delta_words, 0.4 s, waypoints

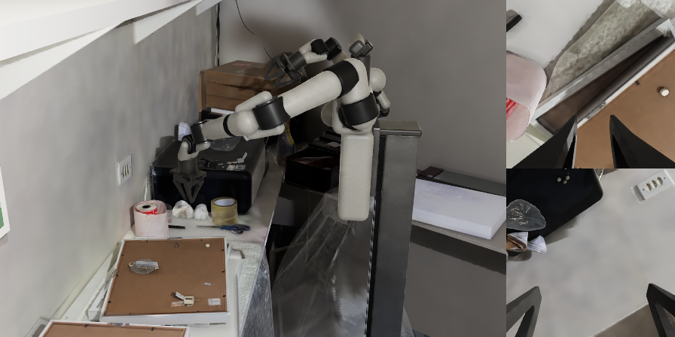R 68 423 2056, -78 62 8, -42 -43 -80, 90. L -202 732 1737, 0 100 0, 73 0 -68, 27. Camera 905, 0 34 94, 100 0 0

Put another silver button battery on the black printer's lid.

L left 32 down 62 near 102 ccw 5 open 1
